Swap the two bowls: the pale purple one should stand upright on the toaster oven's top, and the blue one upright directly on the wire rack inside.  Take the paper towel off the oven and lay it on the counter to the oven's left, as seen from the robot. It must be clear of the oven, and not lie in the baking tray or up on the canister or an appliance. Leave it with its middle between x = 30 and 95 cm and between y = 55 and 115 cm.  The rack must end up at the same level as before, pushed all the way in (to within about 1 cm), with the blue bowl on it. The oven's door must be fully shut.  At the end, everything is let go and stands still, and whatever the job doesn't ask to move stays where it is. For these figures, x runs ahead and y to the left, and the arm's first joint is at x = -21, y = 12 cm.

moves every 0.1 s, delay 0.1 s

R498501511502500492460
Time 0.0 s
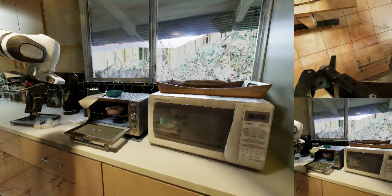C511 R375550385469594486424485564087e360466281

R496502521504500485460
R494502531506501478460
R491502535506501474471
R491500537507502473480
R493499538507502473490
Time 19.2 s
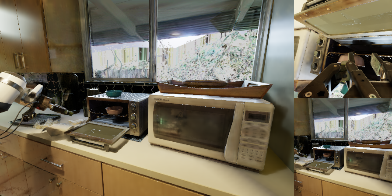C511 R397559433576554536450514585035e363467306

R533496508506499501500
R534495510506499502500
R540493513507500502500
R531494511505499501500
R533494513506499502500
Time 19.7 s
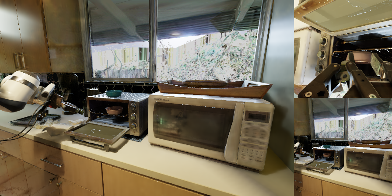C511 R413556435575554537453505588035e366467306

R533496515506500502500
R539496517507500503500
R531498515505499502500
R533500517505499502500
R535501518505500503500
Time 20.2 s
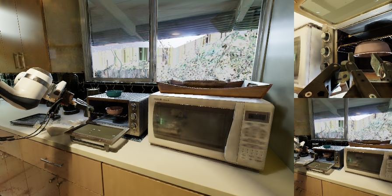C511 R425553437575554539456496590035e369467307

R538501520506500503500
R532503519504499503500
R529504518504499502500
R524505517503498502500
R521504516503498501500
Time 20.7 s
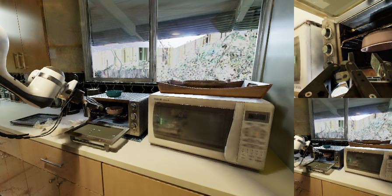C511 R437552440574555540460488591035e373468310

R518504515502498501500
R515504514502498501500
R512504513
R511505513501498500500
R510505512501498500500
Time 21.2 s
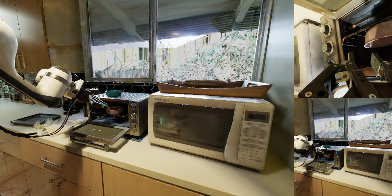C511 R443551442573555540462484591035e376469312

R510505512
R510506511501497500500
R507506510501497500500
R505506509500497500500
R502506509500497499500
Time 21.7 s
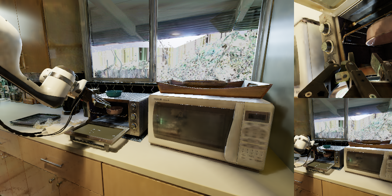C511 R446550443573555541463482591035e377469313

R500506508499496499500
R500506508499496499500
R500507508499496499500
R501506506
R501505505
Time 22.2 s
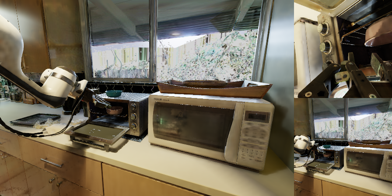C511 R446552444572555542460483590035e378469314

R500502503
R499500502
R498498501
R498498500
R499499499
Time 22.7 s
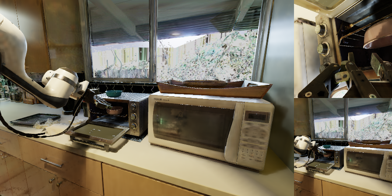C511 R446552446571555543459483590035e378470315

R500499498
R500499498
R500499498
R500499498
R500499498
R500499498
R505502506
R511505514501500499500
R515509520
R517514523
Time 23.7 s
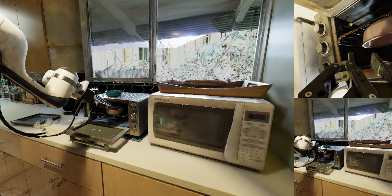C511 R447552447572554544459482589035e380470316

R514515520
R512516517
R509515514
R508513512
R507510509
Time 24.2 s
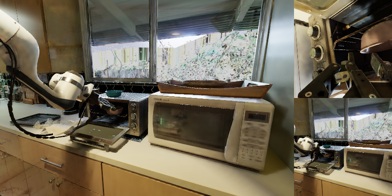C511 R451557452571555544458482589035e384473321

R507510508
R507510507
R507510507
R507510507
R506508506
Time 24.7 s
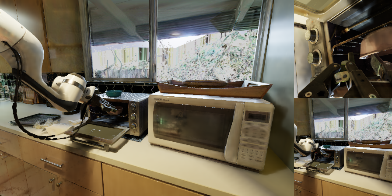C511 R452560453571555545458482589035e385474323

R505506505
R505504504
R504502503
R503502503
R502501502
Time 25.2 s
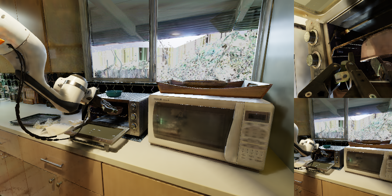C511 R453561454572554544459482589035e386475325

hold
hold
hold
hold
hold
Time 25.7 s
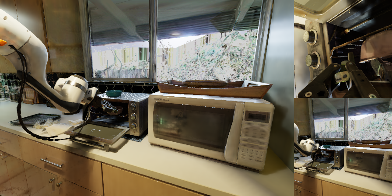C511 R453561455572554544459482589035e387475325

R499500499501500500466
R499500499501500500466
R499500499500500500469
R499501499500500500479
R499501499500500500488
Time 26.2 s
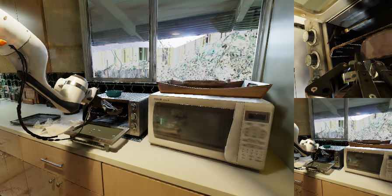C511 R453561455572554544459482589005e387475325

R499501498500500500495
R500501498500500500495
R500501498500500500495
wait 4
R497491493
R495481488
R492478474
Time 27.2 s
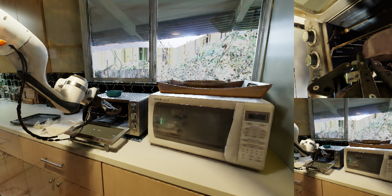C511 R453561455572553544459482589005e385474324

R488475462
R488480462
R487485455498500502495
R487491451
R487495446498499502495
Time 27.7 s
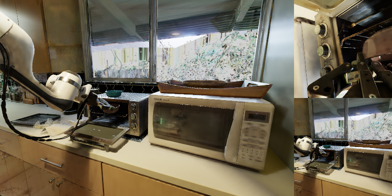C511 R450555444573553543460482590005e380470316

R489495455
R491490454
R492485453
R493483456500499502495
R503465461
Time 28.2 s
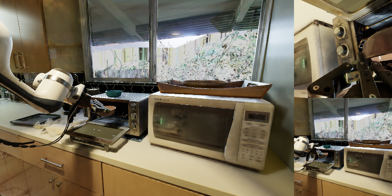C511 R448555428573554542460483590005e372467304

R511449467
R521434477498499501495
R526427484498498500495
R531436500498497500495
R535447515498496500495
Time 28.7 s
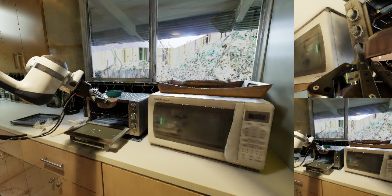C511 R456535419573556540463483591005e367465295

R536466531498496500495
R536482542498496500495
R536494551498496501495
R528500544499496501495
R530500546499497501495
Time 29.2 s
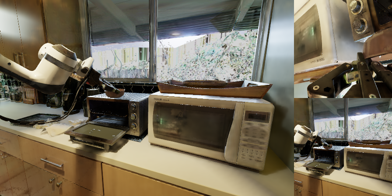C511 R467528428572556541462484591005e373466301

R531498546499497500495
R534496549
R530496543
R531498543
R529499541
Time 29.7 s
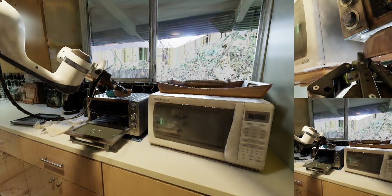C511 R475528439572556542461483590005e381469310

R528498539
R525498536
R520498530
R515501526
R511503522
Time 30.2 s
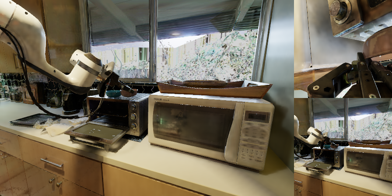C511 R482530448572556542460483590005e387473318

R508503519
R507503517
R507502516
R507502515
R507502515
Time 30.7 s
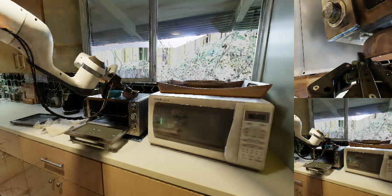C511 R484533451571556542460483590005e390475322

R507501514
R506498512
R505498510
R505498508
R505498507
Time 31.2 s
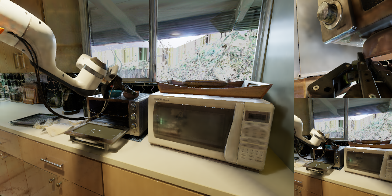C511 R484533453571556542460483590005e391476324

R504498507
R504498507
R503498505
R502498503
hold
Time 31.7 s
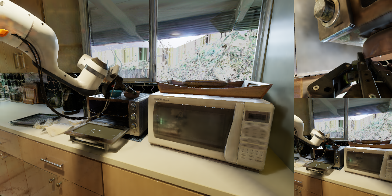C511 R485533455572556542459485590005e392477325

hold
R499499499
R498500499
R498500498
R498500498
R498500498
R498500498
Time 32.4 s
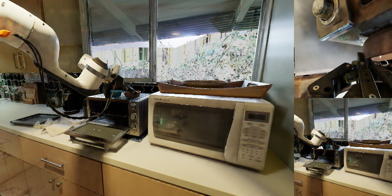C511 R486533455572556542459485590005e392477325

R498500498
R498500498
R498500498500500501529
R498500498500500501529
R499500498500500500527
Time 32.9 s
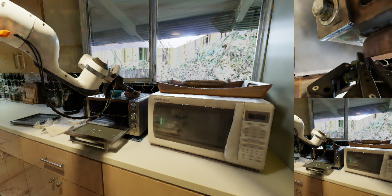C511 R485533455571556542459484590017e392477325

R499499498500500500518
R499499498500500500509
R499500498
R500500498
R500501498
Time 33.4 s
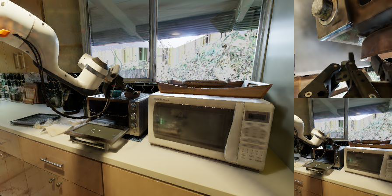C511 R485533455571556542459484590035e392477325

hold
hold
hold
hold
R496488495
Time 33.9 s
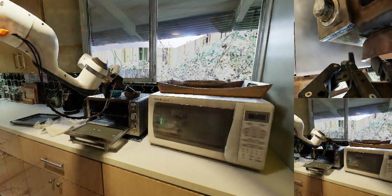C511 R485533454571556542459484590035e391476324

R492476490
R480471489
R469471489
R458481493
R452492498498500501500
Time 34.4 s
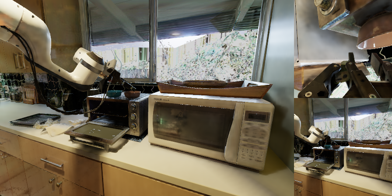C511 R479524452571556543459484590035e387474320

R450499502
R450502505
R451502506500502502500
R455501505
R467500503501502501500
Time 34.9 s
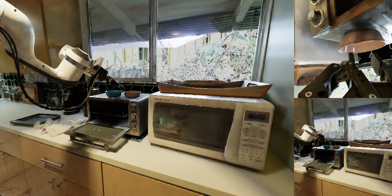C511 R459524454571558541458488590035e381471317

R473499503
R478499503502502501500
R480499503502503501500
R482499504502503501500
R484498504502502501500
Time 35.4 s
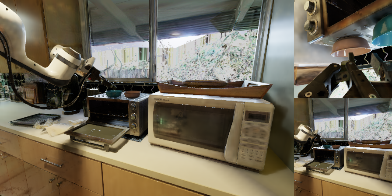C511 R451524455571558540458489590035e378470316

R487498504502502501500
R489498503503502501500
R489499503503502502500
R489499503503502502500
R490499503502502502500
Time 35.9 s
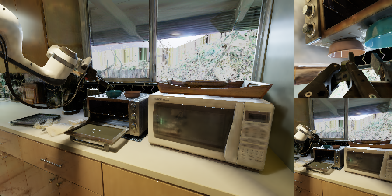C511 R447524456571558541457489590035e377470315

R492499502502502501500
R495499502502502501500
R497499502503502501500
R498499502503502501500
R499499502503502501500
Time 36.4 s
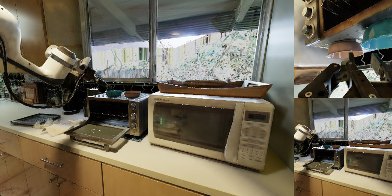C511 R445524456571558540458489590035e377470315

R499498503503502501500
R499498502502502501500
R500498502
R501498502
R502498502
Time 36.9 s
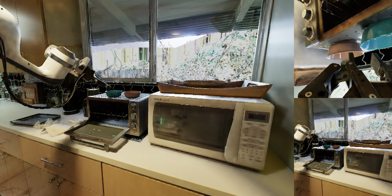C511 R444524456571558540459487590035e376470315

R503498502
R502499502
R501500502
R500501502
R500501502
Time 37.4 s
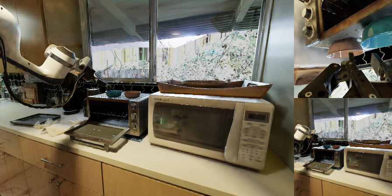C511 R445523456571558540460486591035e377470316

R500501502
R507504509
R514507516
R519512521
R520515523
R516513520
R511513517
R508511513
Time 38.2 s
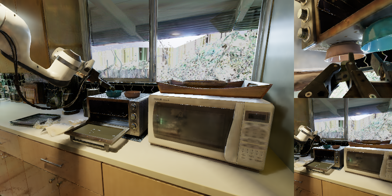C511 R450527461571559539461487591035e380472321

R505510511
R504509509
R503509507
R503509506
R503509505
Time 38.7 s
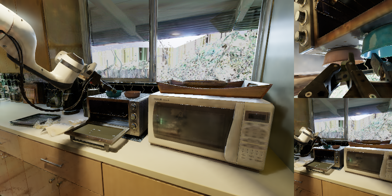C511 R451531462571559538461488591035e381473323

R502509505
R501507505502498500500
R500505505502498500500
R500503504502498500500
R500502504502497499500
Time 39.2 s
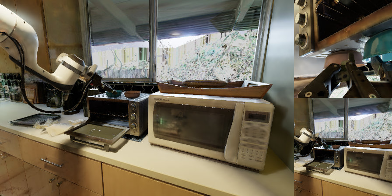C511 R452533462571559538462488592035e382474324

R500502504502497499500
R500502504502498500500
R500503502
R500503501
hold
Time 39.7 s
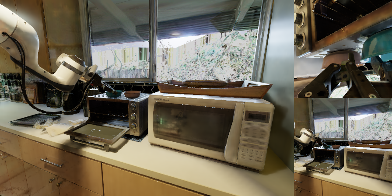C511 R452533463571559540460487591035e382474324

hold
hold
hold
hold
R500499499500500500466
R500499499500500500466
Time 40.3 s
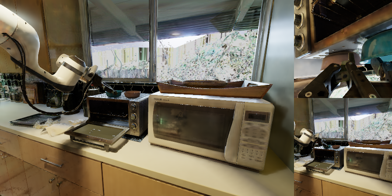C511 R452533463571559540460486591031e382474324

R500499499500500500469
R500499499500500500479
R500499499500500500488
R500499499500500500495
R499499499500500500495
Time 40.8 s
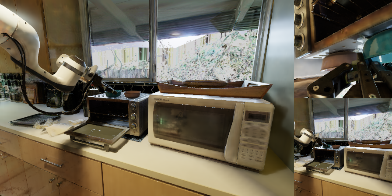C511 R452533463571559540460486591006e382474324

R499499499500500500495
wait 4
R495490489
R491481478501500499495
R486482465
R481487455502500499495
R478494448503500499495
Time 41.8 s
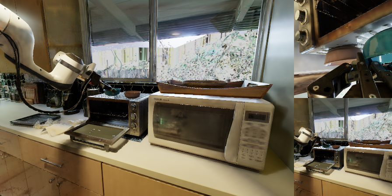C511 R449529456571557541459485590006e378471317

R483499458
R484500457
R484499456502500499495
R483498453503500499495
R487498462503500499495
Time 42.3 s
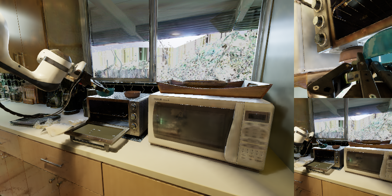C511 R443529443571555543459484590006e372467305

R486500460503501499495
R485503458504501499495
R486504461504500499495
R486516468504500499495
R488526476504500499495
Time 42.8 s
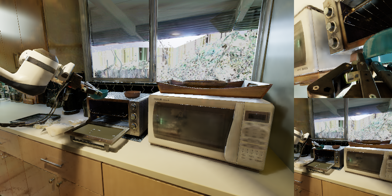C511 R437531430572553545459481589006e365466295

R490528484504500499495
R492535493504501499495
R493537500504501499495
R493540505504501499495
R496530508503501499495
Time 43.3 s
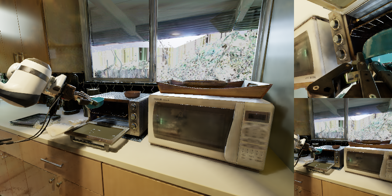C511 R432547425573550547458478588006e364466294

R500530517503501499495
R504530525503501498495
R506523525503501498495
R511515537502502499495
R516504548
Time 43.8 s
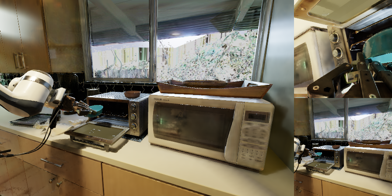C511 R431557427572549548458477588006e367466300

R518497552502502499495
R520495557
R521496560
R521496559
R520497558
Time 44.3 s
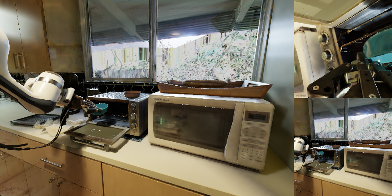C511 R435556442573548549459474587006e374468311

R519499554
R517500549
R515500543
R512500533
R509504526
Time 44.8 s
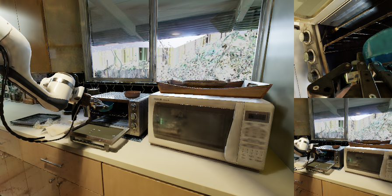C511 R440556455572548550458474587006e380472321

R507507521
R506509518498501498495
R505509516498501498495
R505509514498501498495
R505508514499501497495
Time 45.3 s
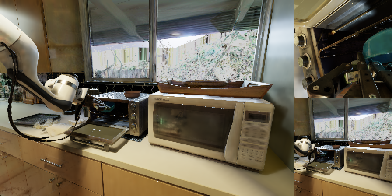C511 R441559458572549549458474587006e382474324

R505508513499501497495
R505506513499501497495
R504503512
R504502512
R504501511
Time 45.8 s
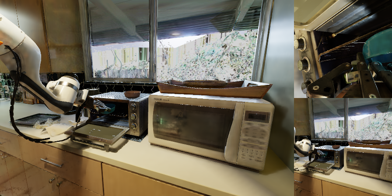C511 R441561458572549549458475587006e383475326

R504500511
R504500511
R503500510
R502500508
R502500504
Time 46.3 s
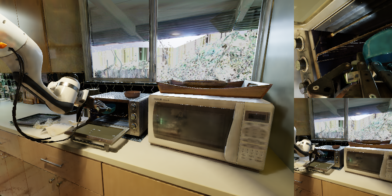C511 R442561461574548548459476588006e384476328

R502499501
R502499499
R501499497
R501499497
R500499497
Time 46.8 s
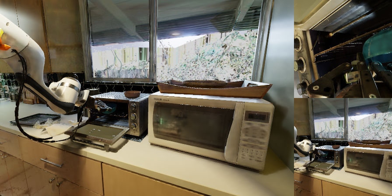C511 R442561461574548548459476588006e384476329

R499499498
R499499498
R498499498
R499499498
R499499498
R499499498500500500529
R499499498500500500529
R499499498500500500527
